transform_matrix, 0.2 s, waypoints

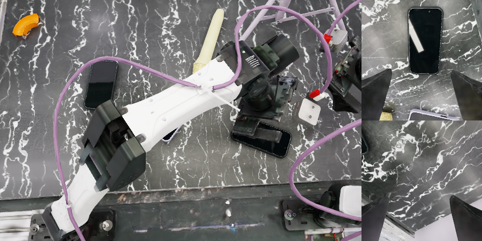R 269 -356 130, 21 26 -94, 78 -63 0, 89. L 219 -155 113, -22 -50 -84, -91 42 -1, 89. Camera -5 35 798, 32 -1 -95, -5 -100 -1
right matrix: 0.595 0.776 0.208 0.269 0.731 -0.630 0.261 -0.356 0.334 -0.004 -0.943 0.130; gripper: 0.089
left matrix: -0.360 -0.907 -0.220 0.219 -0.758 0.421 -0.498 -0.155 0.544 -0.012 -0.839 0.113; gripper: 0.089

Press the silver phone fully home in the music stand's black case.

right matrix: 0.596 0.776 0.207 0.269 0.731 -0.631 0.260 -0.356 0.332 -0.003 -0.943 0.130; gripper: 0.090
left matrix: -0.374 -0.898 -0.233 0.218 -0.761 0.441 -0.476 -0.155 0.530 0.000 -0.848 0.104; gripper: 0.090
